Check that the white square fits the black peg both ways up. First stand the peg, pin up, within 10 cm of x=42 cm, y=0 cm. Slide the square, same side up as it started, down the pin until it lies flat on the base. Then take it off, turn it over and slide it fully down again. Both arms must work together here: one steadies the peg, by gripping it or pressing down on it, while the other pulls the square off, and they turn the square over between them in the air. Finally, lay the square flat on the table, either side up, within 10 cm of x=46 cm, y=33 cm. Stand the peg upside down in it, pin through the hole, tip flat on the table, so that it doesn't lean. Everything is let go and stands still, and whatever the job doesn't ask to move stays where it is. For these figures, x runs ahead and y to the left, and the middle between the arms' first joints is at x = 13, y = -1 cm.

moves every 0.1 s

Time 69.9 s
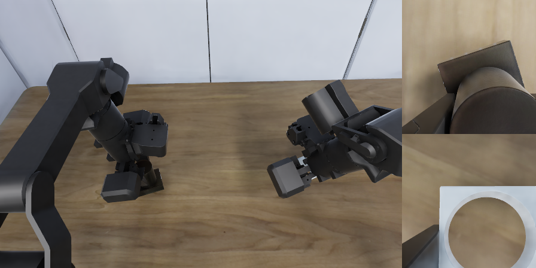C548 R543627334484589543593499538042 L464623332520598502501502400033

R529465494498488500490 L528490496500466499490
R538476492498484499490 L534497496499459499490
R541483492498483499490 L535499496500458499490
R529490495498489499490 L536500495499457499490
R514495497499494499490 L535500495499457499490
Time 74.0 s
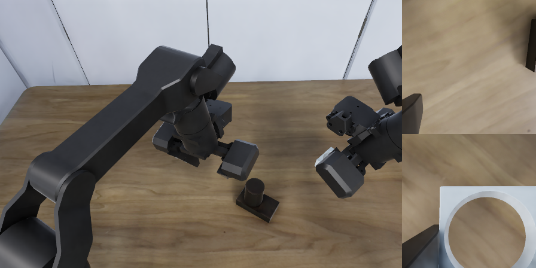C548 R551615327471590533576501565042 L495619329520598504581486442066

R443499476502488501490 L475499509510545491500
R441500475502487501490 L476498509512545491500
R448499478502488501490 L478498507514540492500
R457500481501490500490 L481497506515535492500
R476500490501495500490 L488498503510522495500
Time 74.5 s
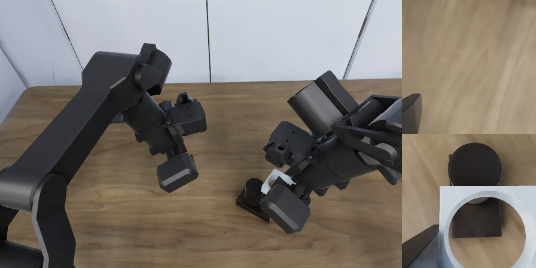C548 R527615317464589529563500578042 L485618333536593504527493404067

R489500496 L493499502505512497500
R497500500 L498499500502504499500
hold
hold
hold
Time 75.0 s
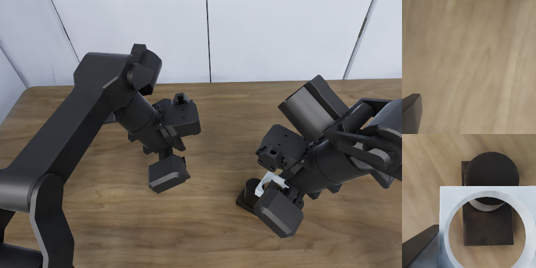C548 R524616316464589529561499579042 L483618334539592504516498401067

hold
R498501503
R496500505500499500490
R491501509
R488501512500498500490
R487503513
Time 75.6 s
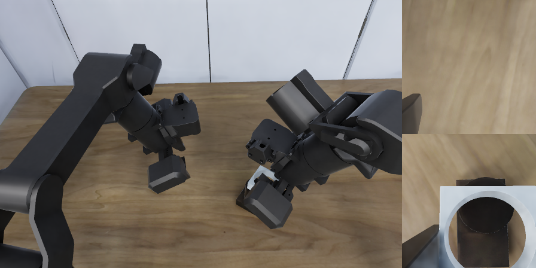C548 R521616319464589529561499579042 L483618334539592504516498401067

R489504512500498500490
R493509507
R496511503
R499514501
R500517501
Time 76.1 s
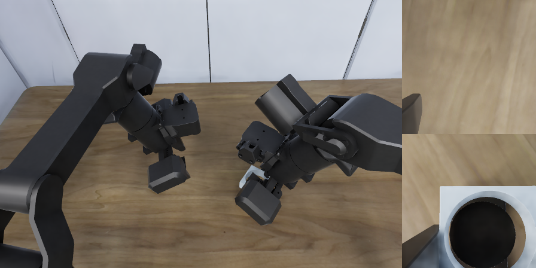C548 R518622323464589528559499581042 L483618334539592504516498401067

R500521500
R500524500
R500523500
R500522500
R500515500
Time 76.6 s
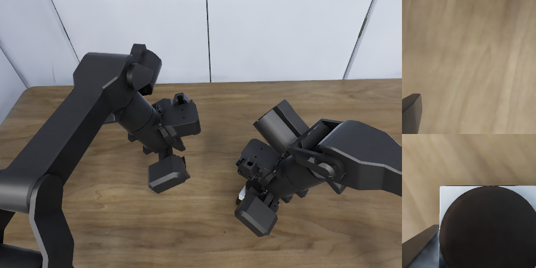C548 R518632323464589528559499581042 L483618334539592504516498401067

R500509500
R500503500
hold
hold
hold
R500500500500500500525
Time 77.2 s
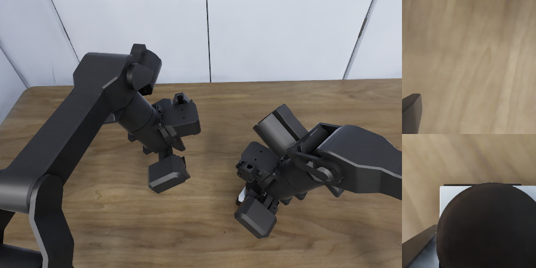C548 R518633323463589528559499581042 L483618334539592504516498401067

R500500500500500500525
R500500500500500500524
R500500500500500500505
R501501499501500502500
R502501499502500504500
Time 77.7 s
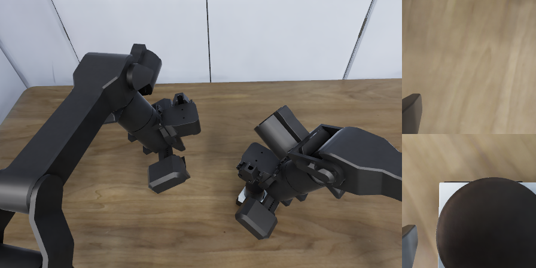C548 R518634323462588529559499581067 L483618334539592504516498401067

R506502496507500511500
R509503494512500516500
R511506493514500519500 L509499499500504500500
R510506493514500520500 L517498498500508501500
R509507494511500516500 L536497491501517502500
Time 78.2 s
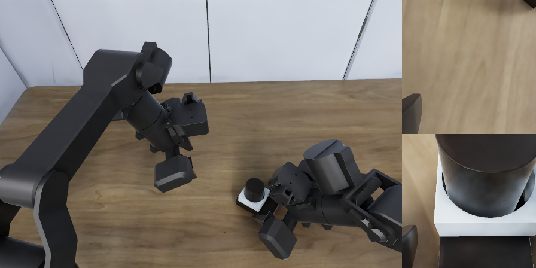C548 R522637320440567545560500580067 L488617333539592501509498400067

R507507495508500513500 L550496486501524502500
R504504497505500508500 L555496482501526502500
R502503498503500504500 L551496480501525501500
L535498484501517501500
L521499490501510501500
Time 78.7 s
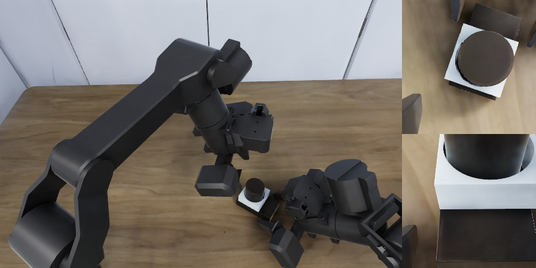C548 R524639319434557549560500580067 L511616325535593489471500404067

L508499497500504501500
L502500499
hold
hold
hold
hold
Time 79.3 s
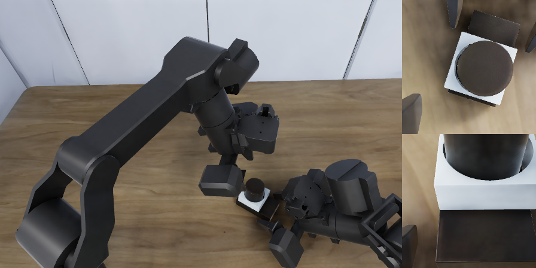C548 R524638319434557549560500580067 L512615324534593488469499405067

R500500500500500500460 L501507501500506500500
R500500500500500500460 L502513502500513500500
R500500500500500500460 L505523502500520499500
R500499500500500500461 L507531502500523499500
R500500500500500500462 L508532499500516500500
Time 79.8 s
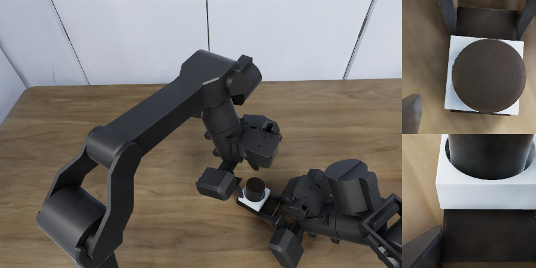C548 R524638319434557549560500580040 L515626325531593479445500417067

R500499501500500500462 L508528496500508500500
L507519497
L505513497
L502506499
L501503499
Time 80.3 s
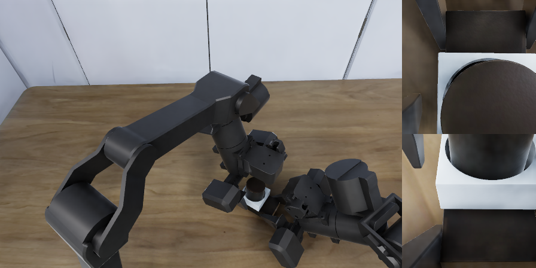C548 R524638319434557549560500580040 L517633324529593478441499419067

hold
hold
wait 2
L500500501500500500460
L500500500500500500460
L500500500500500500460
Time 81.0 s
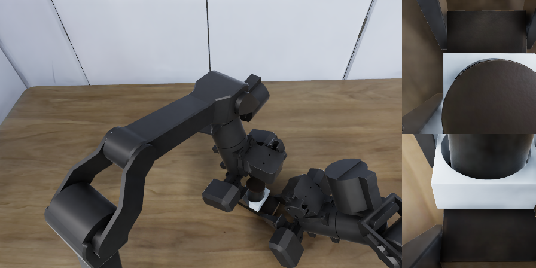C548 R524638319434557549560500580040 L517633324530593478441500419043

L500500500500500500460
L500500500500500500460
L501500500500500500460
L500497500
L500494500
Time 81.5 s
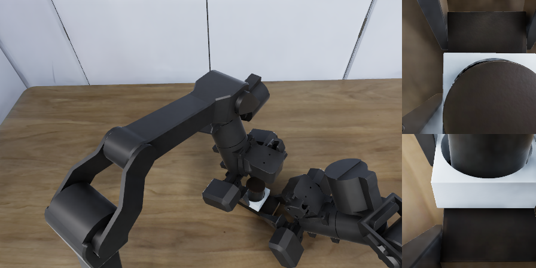C548 R524638319434557549560500580040 L517633324530593478441500419043

L500484500500495500490
L499475500500492500490
L499465499500486500490
L499461499500483500490
L498463496503479496490
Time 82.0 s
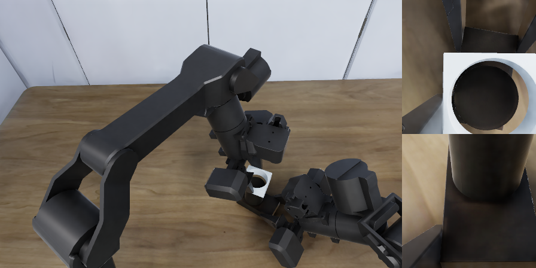C548 R524638319434557549560500580040 L517620324533593483456499410043

L497468494506478492490
R500501499500500500526 L496477489508477486490
R500500500500500500526 L494483488511475481490
R503497499500502500524 L494487486510475476490
R506495498501503500505 L495487486509476473490
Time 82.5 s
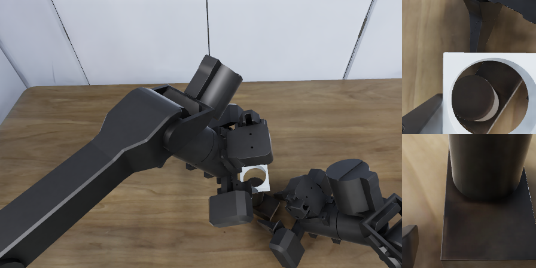C548 R524638318435557549560500580065 L514607317560578519504521402043

R517487495501509500500 L496488487505479470490
R525479492500513501500 L497486488504481467490
R525475490495517507500 L497488489501484464490
R520472490492518513500 L499488489499487462490
R506470490486517525500 L499488491497490461490
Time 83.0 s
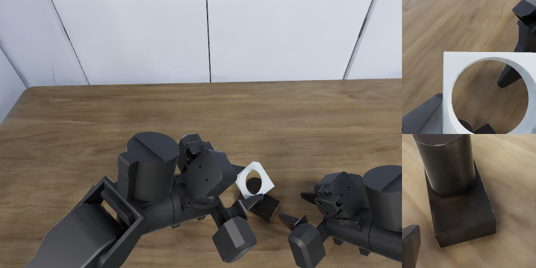C548 R533628314442555560576510564064 L513602312583537541540512409043

R496470491481516533500 L501486491496493459490
R490470490477514538505 L502487492495497461490
R489469490476512539505 L502488493494500464490
R489470489474509539505 L501491496496500475490
R490469488473507538500 L501494497498501485490
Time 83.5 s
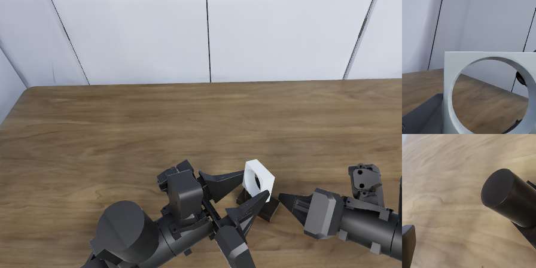C548 R529612309428536559558578523069 L514596308588485546542476412043

R491469486471504537500 L500497499500500494490
R492469486471503536500
R493470486471501534505
R494472485471499532505
R497479489478499523500
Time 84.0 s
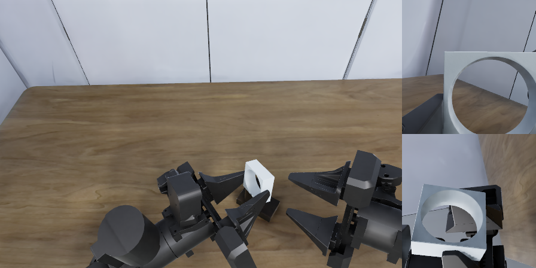C548 R524598303416516551504597475074 L514596308587483546541474413043

R497485491485498516500
R498493496493499507500
R499497498498499503500
hold
hold
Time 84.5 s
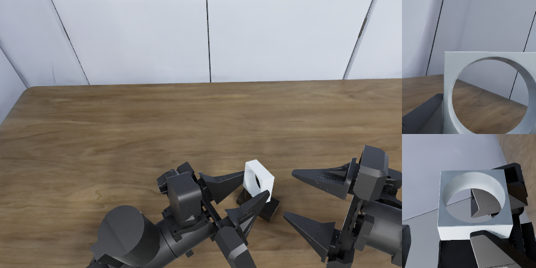C548 R524595301414512549494594466074 L514596308587483546541474413043

hold
hold
R498499502501501500500
R494498503
R487497507502501501500
R483497511503501501500
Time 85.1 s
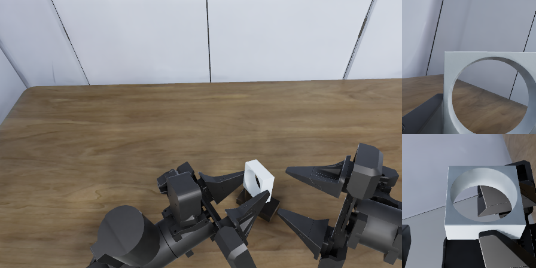C548 R520593302414509550493595469074 L514596308587483546541474413043

R481499512
R481500512
R485501509
R490500506
R496499502
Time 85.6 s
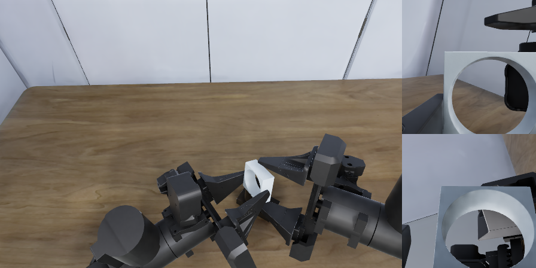C548 R513595307414510550494595470074 L514596308587483546541474413043

hold
R500499501500500501460
R500499501500500500460
R500500500500500500460
R500498500500500500460
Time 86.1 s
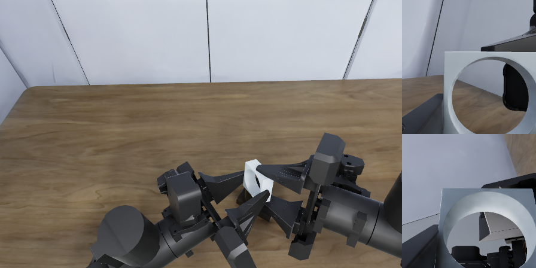C548 R513594308414510550494595470042 L514596308587483546541474412042

R500500500500500500460
R500500500500500500460
R500501501500501500460
hold
hold
hold
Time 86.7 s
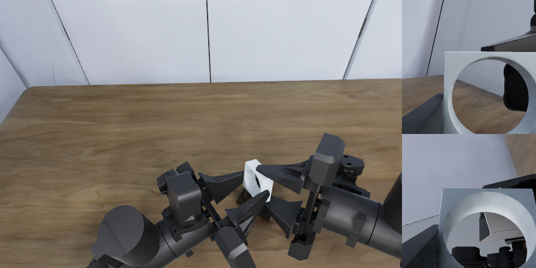C548 R513594308414510551493595470042 L514596308587483546541475413042

hold
L500500500500500500524
L500499500500500500524
L500499500500500500523
L499499500500500500505
R502500501 L493501496
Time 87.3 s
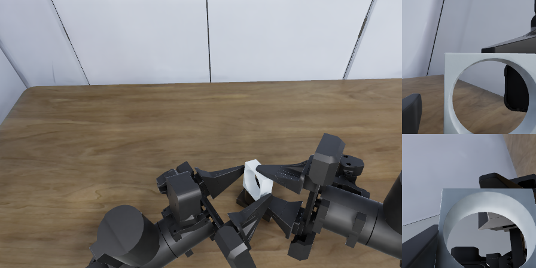C548 R513594308414510551493595470042 L514596308587483546541475413067

R504500501 L487503493
R509502504501500498490 L480507495500498506500
R511502506503499497490 L476510497500497513500
R508506509512499488490 L477514510501494528500
R504508510519499480490 L480517522501492540500
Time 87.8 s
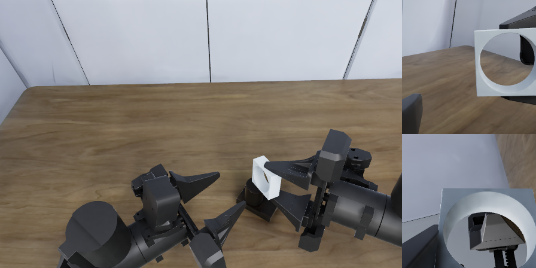C548 R516596311415514550504598479042 L503600308586505552552488415066

R500510511527497472490 L480519530499495546500
R499511513531496469490 L479522533495499548500
R498512513532493467490 L478522532491506545500
R498512512531492466490 L477521530487510542500
R500512511531490466490 L475521528482515535500
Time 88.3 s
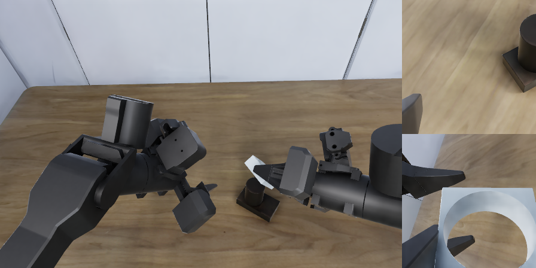C548 R517603317422534552554578531042 L492611325558571540542515411066

R500512511530487465490 L474520525479518530500
R501512511529485466490 L478515521480517521500
R501514510528483466490 L482511517483516515500
R502515508525483469490 L490506509489509507500
R502516507522484472490 L495503504495504503500
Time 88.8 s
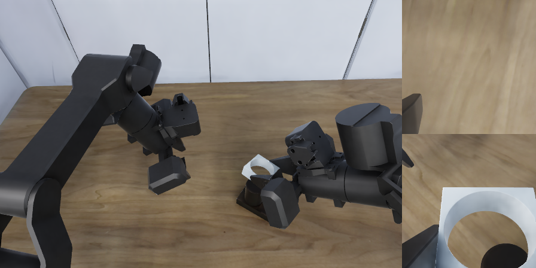C548 R518610322431553550565516574042 L483617333540592505517498401066

R502516505514489482490
R501517503508494490490
R501513501503498496490
R500506500
hold
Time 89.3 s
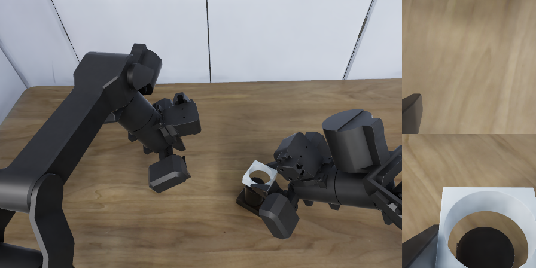C548 R518615322434557549559500580042 L483618334539592504517497402066

hold
hold
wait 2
R500500501
R498502501
R497505502
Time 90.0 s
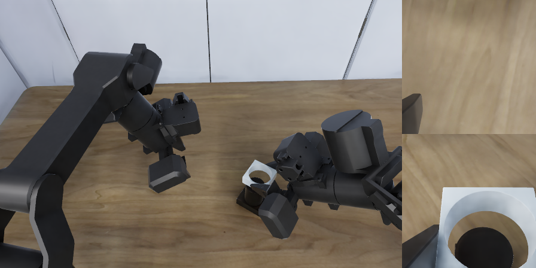C548 R518616323434557549560500580042 L483617334539592504517497402066

R496507503500501500490
R497510502
R499512502
R499515501
R499517500
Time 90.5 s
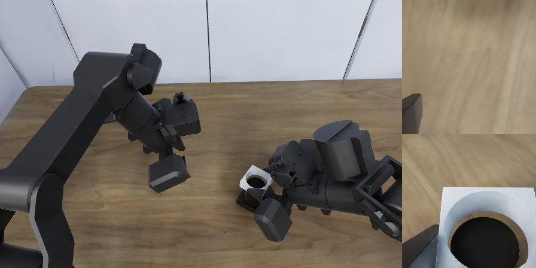C548 R517622324435557550561500580042 L483617334539592504517497402066

R499521500
R500524500
R500524501
R500522501
R500514500
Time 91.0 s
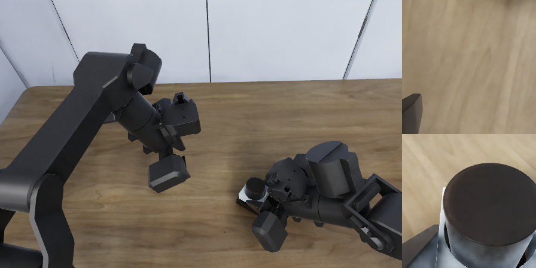C548 R517633324435557550561500580042 L483618334539592504517497402066

R500508500
R499502500
hold
hold
hold
R500501499500500500525 L509499499500504500500
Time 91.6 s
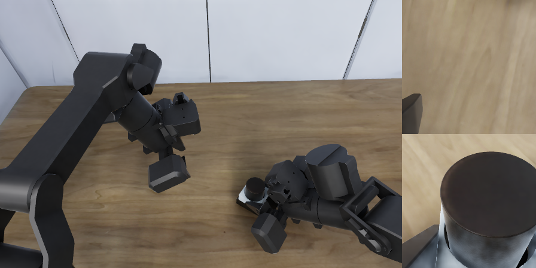C548 R517634324434556550561499580042 L484618334539592504516497401066

R500500499500500500525 L518498498501509500500
R500501500500500500524 L536496492501517501500
R500500501500500500505 L550495488501524502500
R502500499 L555495483501526502500
R504499498 L552496481502524502500
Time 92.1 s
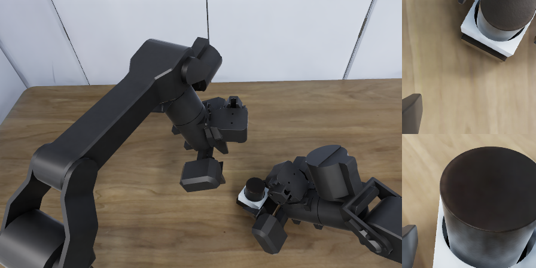C548 R517634323435557550561500580067 L505616328537593492482499402066

R509503494 L536497485502517501500
R513506490 L521499491501510501500
R514509491499501500500 L507500497500503500500
R512510492 L502499499
R507508495
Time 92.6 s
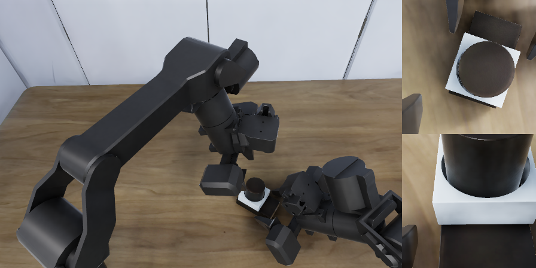C548 R523637319435557550561501579067 L513616325535593488470499405066

R504505497
R502503499
hold
hold
hold
hold
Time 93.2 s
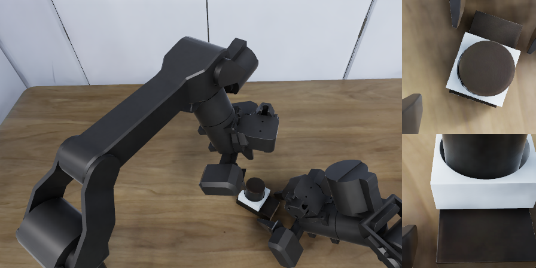C548 R524638319435557550561501579067 L513615325535593489470500405066

R500500499500500500460 L501506501500507501500
R500500500500500500460 L502511502500513501500
R500500500500500500460 L504522502500521500500
R500499500500500500462 L506529501500525500500
R500500500500500500462 L507532498500518500500
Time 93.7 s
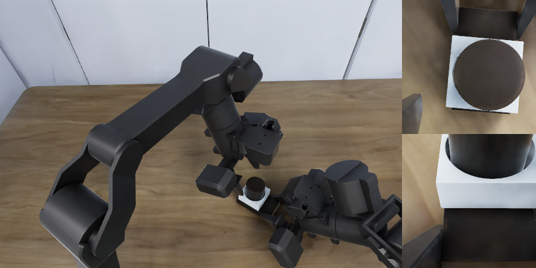C548 R524638319435557550561501579040 L515624326530593479444500417066

R499499500500500500462 L508530496499509500500
L507522496
L505515497
L502507498
L500504499
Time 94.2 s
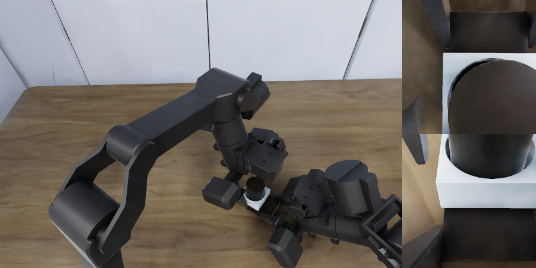C548 R524638319435557550561500579040 L517633324529593477440499420066

hold
hold
hold
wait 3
L500500500500500500460
L500500500500500501460
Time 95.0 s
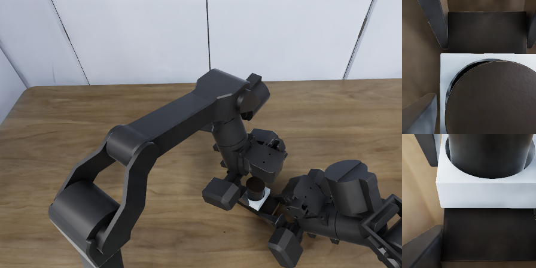C548 R524638319435557550561500579040 L517633324529593477440499420047

L500500500500500501460
L500500500500500500460
L500499500500500500460
L500499500500500500460
L500497500
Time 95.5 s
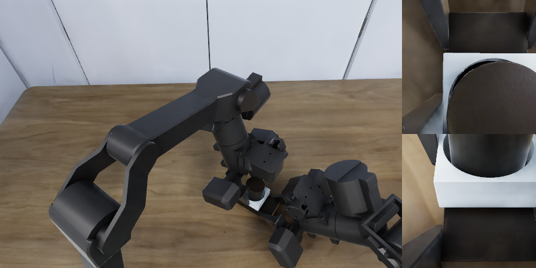C548 R524638319435557550561500579040 L517633324529593477440499420043

L500495500
L500484500500496500490
L500474500500492500490
L499466500500486500490
L498462500500483500490
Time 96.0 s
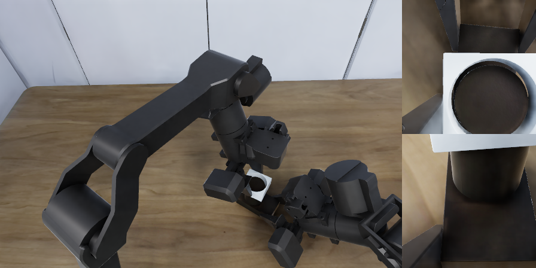C548 R524638319435557550561500579040 L517622324531593481451499413043

L487469503500478500490
L476478507500475500490
L458494514500471500490
L446505518500468500490
L438512520500466500490
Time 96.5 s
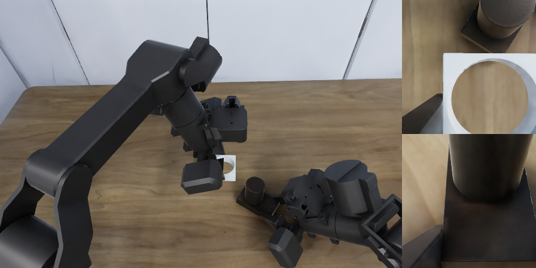C548 R524638319435557550561500579040 L498616330536593498498499400043

L438513520500466500490
R500498500 L438513520500466500490
R500496500 L437513520500466500490
R500484500 L437513520500466499490
R500471500500500501490 L437513520500466499490
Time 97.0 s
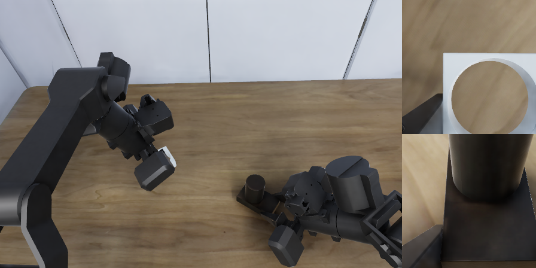C548 R524634319435558550561501579040 L466622340531593519555499416043

R498462497496504508490 L438513520501466500490
R497459494491508515490 L439514519501467500490
R495460488484513525490 L454519515500475500490
R495463484479516531490 L466523511500481500490
R496466481474515534490 L484524505499491500490
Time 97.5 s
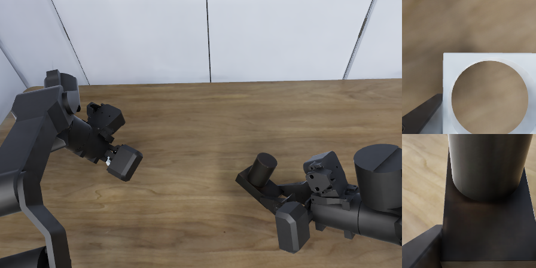C548 R521617314428546551568535564040 L444630346520593531584499446043

R497466481473514535490 L494523501500497500490
R500467480471511536490 L500516500
R500466477471508537490 L500510500
R503470480472506533490 L500503501
R502473480474504530490
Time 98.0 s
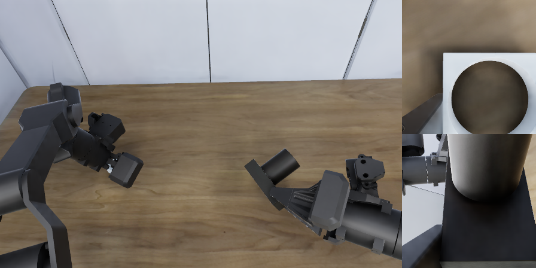C548 R520599304417522551534593516040 L442637347519593531586499449043

R503483488483502520490
R502491493491501511490
R501496498497501504490
R499498497
hold
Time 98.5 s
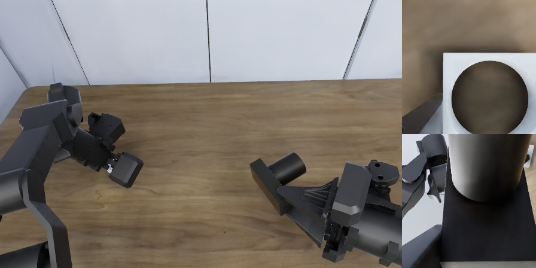C548 R520596301415516551520598503040 L442638347519593531586499449043

hold
hold
hold
L500500500500500500524
L500499500500500500524
L500499500500500500523
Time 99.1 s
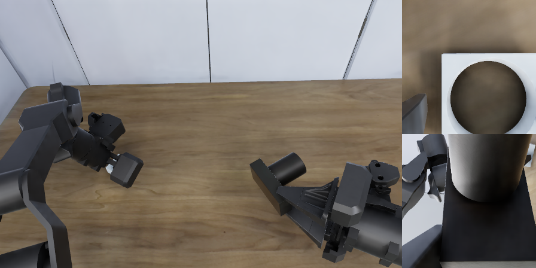C548 R520596301415516551520598503040 L442637347519593531586499449065

L500499500500500500505
L498493498
L497487495
L502478493502497499500
L508471493504495497500
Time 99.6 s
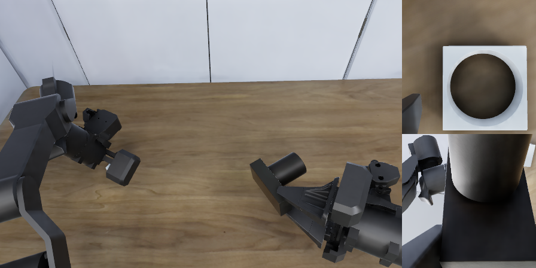C548 R520596301415516551520598503039 L443631345519592533587500451067

L527471498510488492500
L543476502515483488500
L556479500517481480500
L560479497518482475500
L561479490515485468500
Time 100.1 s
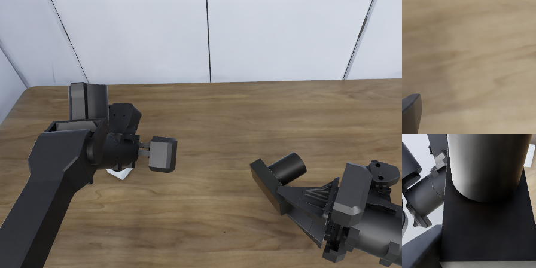C548 R520596301415515551520598503039 L464620344529575559595485473067

L561478484513488463500
L557475474509493458500
L555475467505497454500
L548475460499502450504
L544475455496506448500
